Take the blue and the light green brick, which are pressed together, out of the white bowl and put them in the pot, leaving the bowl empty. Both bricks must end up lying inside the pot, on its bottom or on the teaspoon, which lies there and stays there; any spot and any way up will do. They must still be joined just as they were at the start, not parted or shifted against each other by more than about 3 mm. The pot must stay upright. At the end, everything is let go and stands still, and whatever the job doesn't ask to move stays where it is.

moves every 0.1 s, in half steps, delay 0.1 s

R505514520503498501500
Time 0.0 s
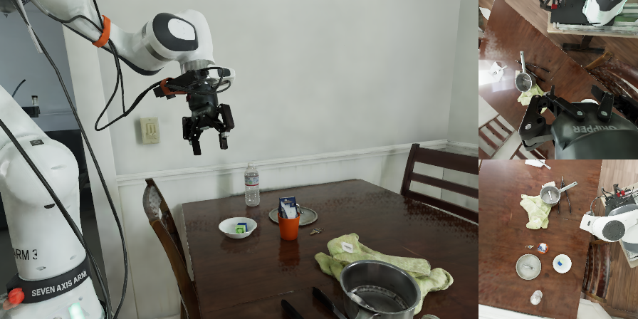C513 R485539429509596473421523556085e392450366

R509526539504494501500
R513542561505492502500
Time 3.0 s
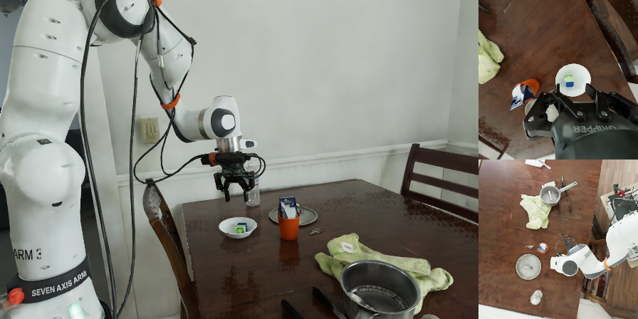C513 R498594491507600494408509538063e438460415

R510562541506490504500
R507548532505492502500
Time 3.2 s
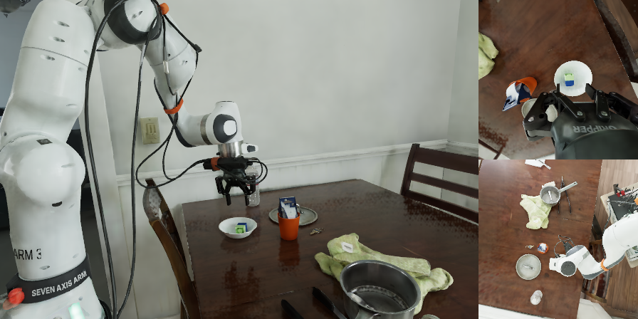C513 R498598493507600495407508536063e441462418

R507544525505494502500
R505538520503494503500
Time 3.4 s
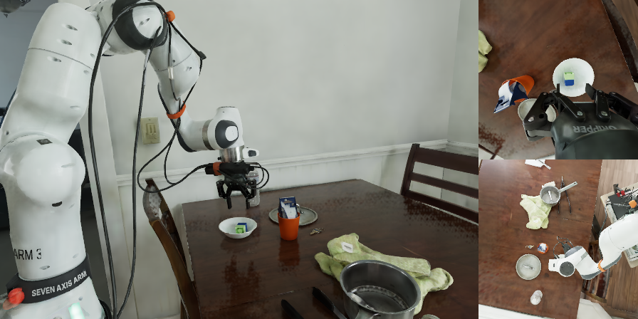C513 R499602495506600496407507535063e443464420

R503532516503494503500
R503528514503494503500
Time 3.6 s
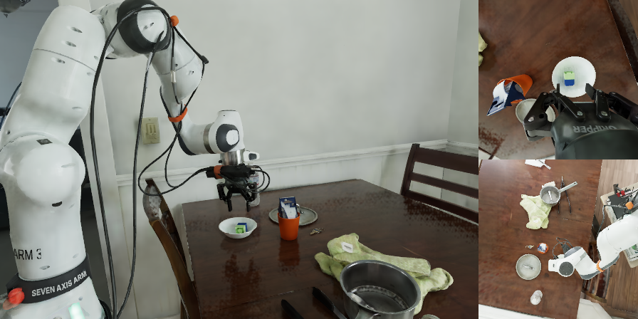C513 R499605496506600497406507534063e444466422

R503526514
R501518510
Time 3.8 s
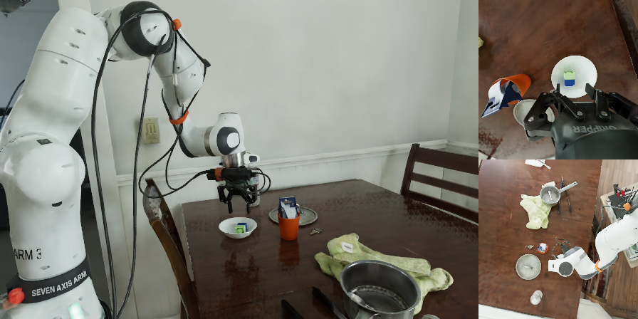C513 R499607497506600497406506533063e445467423

R503518508
R503518508
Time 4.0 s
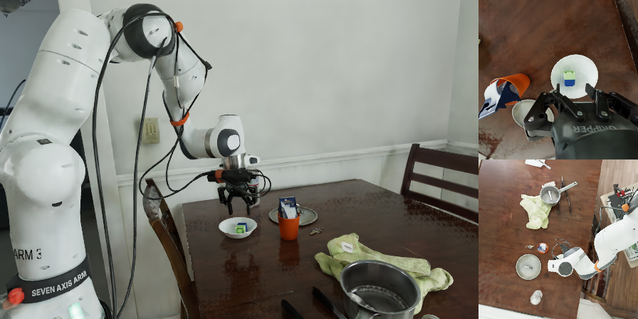C513 R499608497506600498406506533063e446468423

R502520506
R502518506
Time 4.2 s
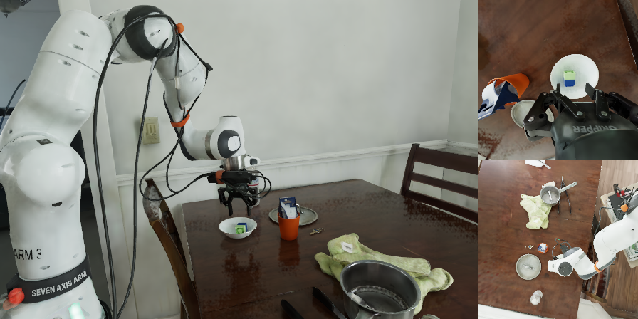C513 R499609498505600498406506533063e446469424

R501514504
R501508504
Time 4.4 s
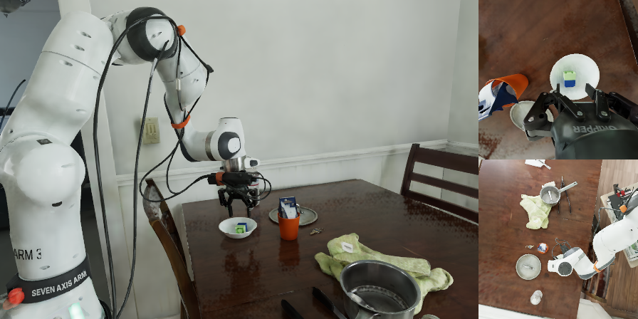C513 R499610498505600498406506533063e447469424

R503504503
R503502503
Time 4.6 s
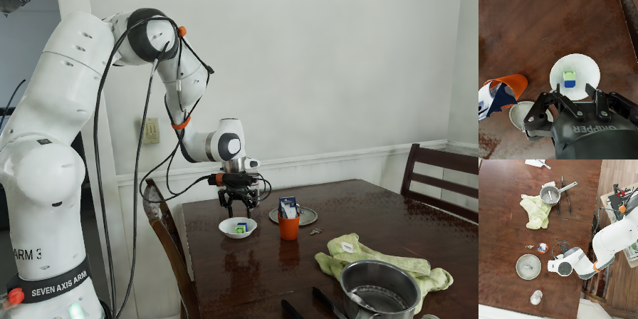C513 R499611498505600498406505533063e447470425

hold
hold
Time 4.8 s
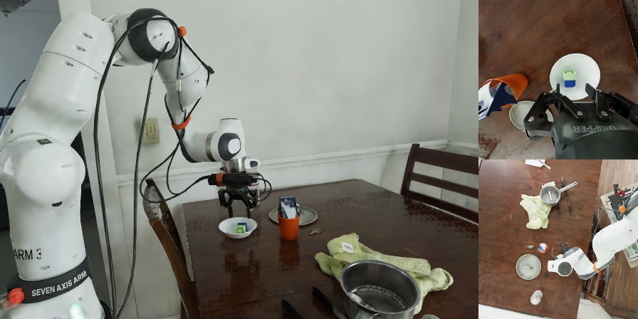C513 R499611498505600498406506533063e447470425

hold
hold
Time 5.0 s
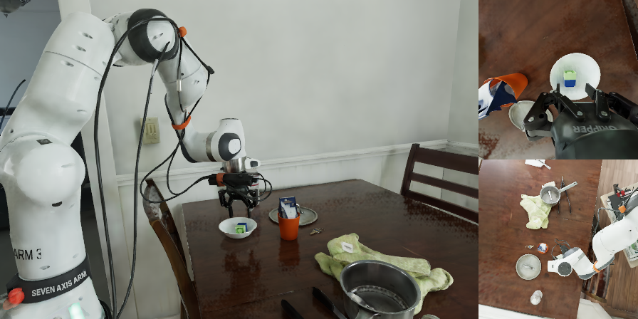C513 R499611498505600498405505532063e447470425

hold
hold
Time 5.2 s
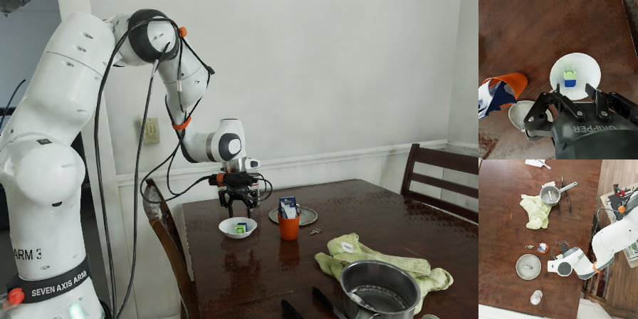C513 R500611498505600498405505532063e447470425

hold
hold
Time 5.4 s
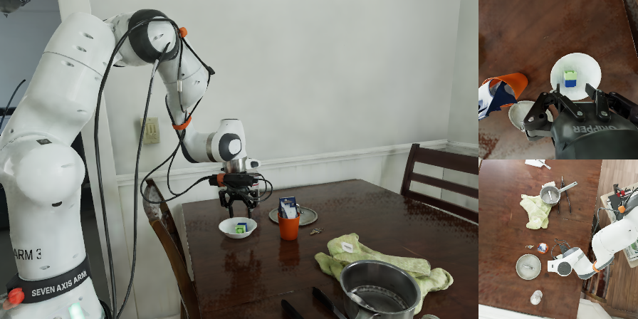C513 R500611498505600498405505532063e447470425

hold
hold
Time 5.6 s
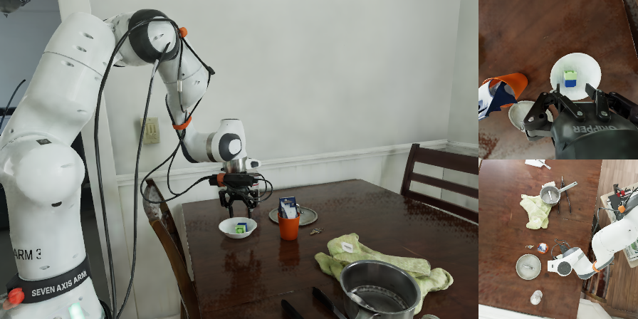C513 R500611498505600498405505532063e447470425

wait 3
R499510492
R500520483
R500530483500498500500
R500536483
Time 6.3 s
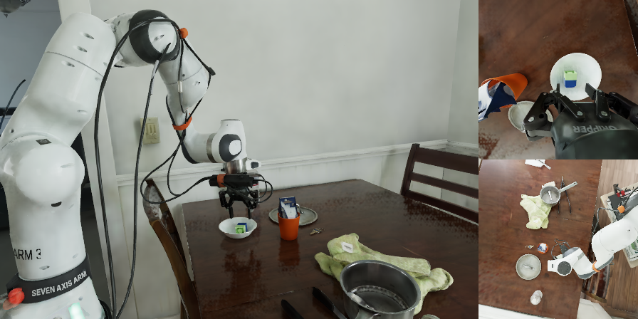C513 R500612498505600499405505532063e448471425

R499534484499496498500
R497528486
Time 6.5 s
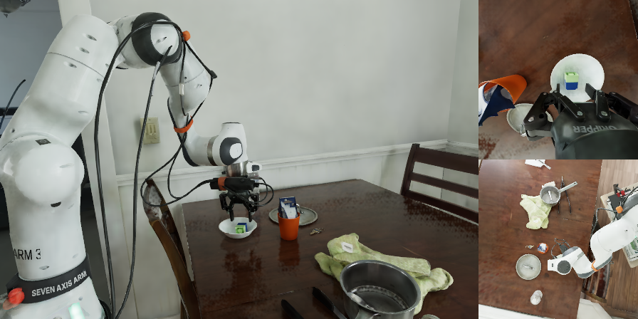C513 R500615497504600499405504532063e449472425

R498524488
R500520487
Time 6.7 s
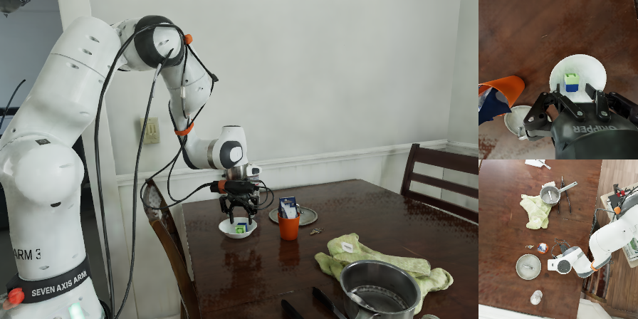C513 R500617497504600499405504532063e450473426

R502514489
R502514489
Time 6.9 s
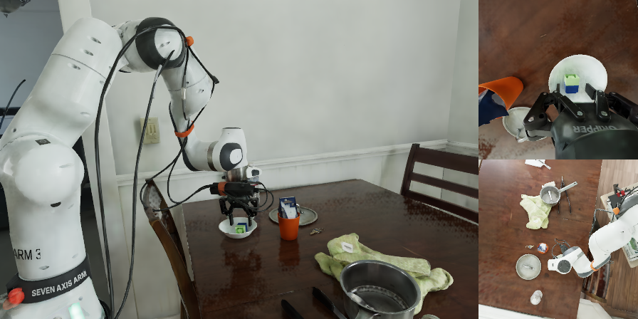C513 R499619497504600499405504531063e450473427

R504514488497496497500
R504512488497496497500
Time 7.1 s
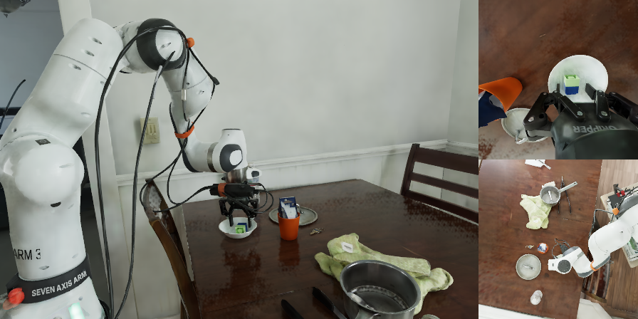C513 R499619497503600500405503531063e450474427

R507508489497496497500
R507504491
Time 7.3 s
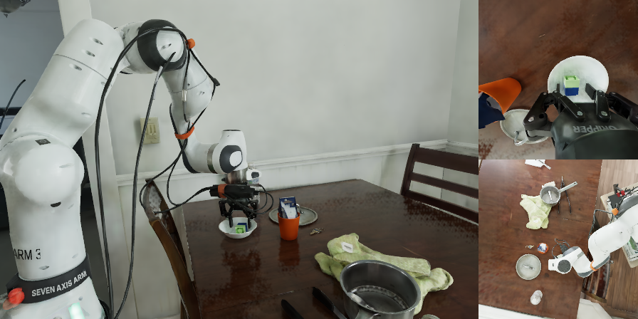C513 R499620497503600499405503531063e451474427

R507502491
R507500491
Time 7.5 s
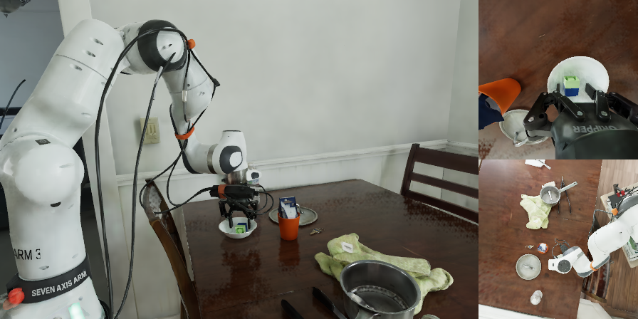C513 R499621497503600499405503531063e451474427

R508500493
R508500493499498496460
R504500494499500496460
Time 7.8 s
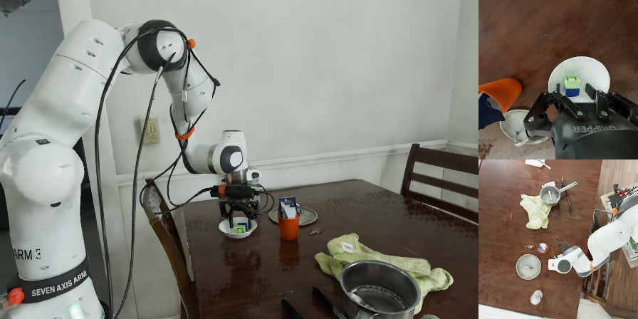C513 R500621496504600499405504530062e451474427

R501500496499500498460
R497502497499500498460
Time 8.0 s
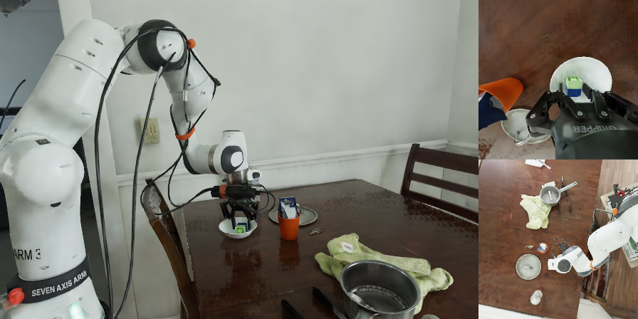C513 R500621496504600499405505529046e451474427

R496502499499502498460
R496500499499502498467
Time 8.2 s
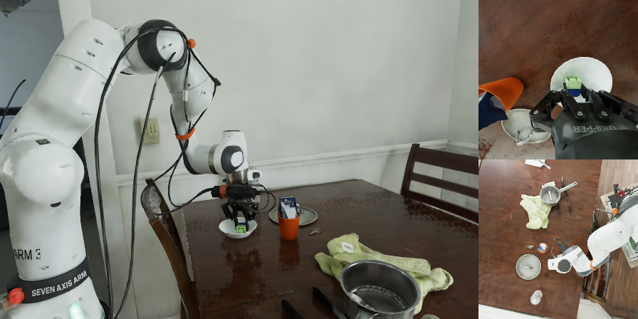C513 R501621496505600499404505529033e451474427

R496500499500502500468
R495500498500502500468
